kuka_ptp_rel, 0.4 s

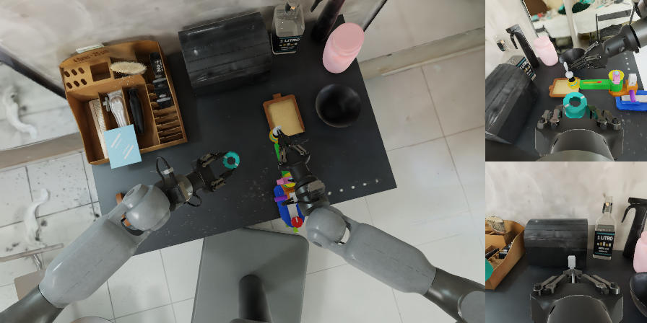R joints 43 51 -84 110 110 -1 37, 636 32 171, 80 45 -39, 49 -87 0, 6. L joints 98 27 -69 -111 -81 27 20, 529 161 208, 54 -56 -63, -81 -54 -22, 45. Camera 421 114 1150, 12 1 -99, 14 -99 1

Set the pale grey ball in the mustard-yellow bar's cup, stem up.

R: GRIP(0.0)
L: PTP_REL {A1 -1.14, A2 8.39, A3 1.33, A4 2.69, A5 -29.26, A6 6.87, A7 -16.38}
L: GRIP(30.1)
